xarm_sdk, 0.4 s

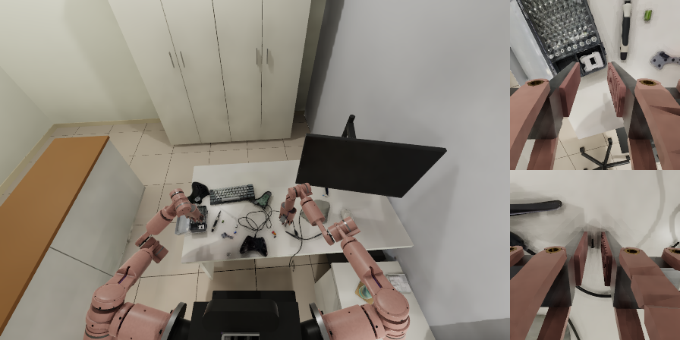R 514 -196 17, 0 1 -100, 64 77 0, 13. L 474 297 135, 12 -3 -99, -25 -97 0, 27. Camera -53 -36 1205, 64 2 -77, 1 -100 -1
right.set_servo_cartesian([513.6, -196.4, 16.6, 179.7, -0.5, 140.6])
right.set_gripper_position(139)
left.set_servo_cartesian([473.9, 297.1, 135.1, -180.0, -7.2, -14.4])
left.set_gripper_position(287)

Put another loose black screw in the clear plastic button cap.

right.set_servo_cartesian([512.0, -196.0, 15.5, 179.8, -0.6, 140.6])
right.set_gripper_position(80)
left.set_servo_cartesian([474.0, 297.0, 135.2, -180.0, -7.2, -14.5])
left.set_gripper_position(294)
